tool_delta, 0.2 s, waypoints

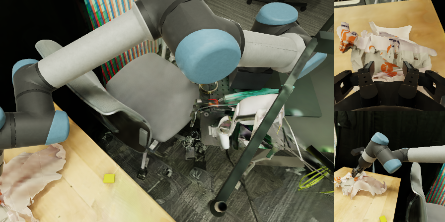R -461 587 58, -43 82 -37, -65 1 76, 52. Camera 689, 1 89 46, 100 -1 0

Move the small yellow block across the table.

R503501492500500499501
